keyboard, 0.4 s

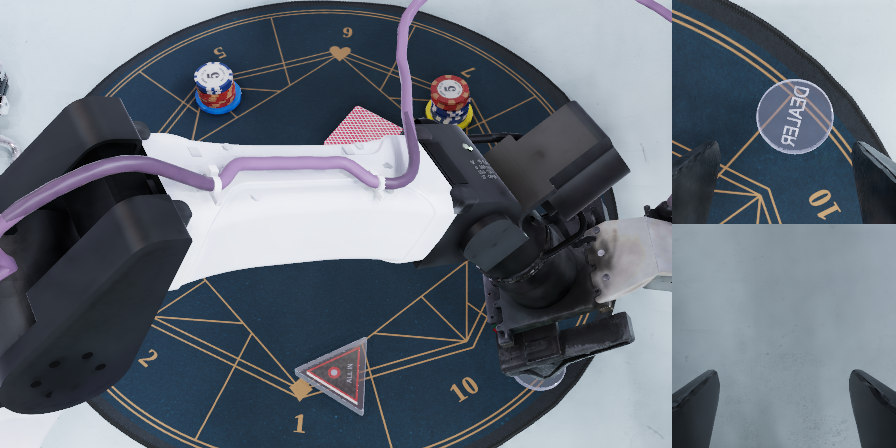R 387 593 385, 11 82 56, 98 0 -19, 67. L 174 668 345, 57 82 2, 1 2 -100, 66. Camera 731, 0 83 56, 100 0 0

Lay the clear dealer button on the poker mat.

L> d2 f3 s2
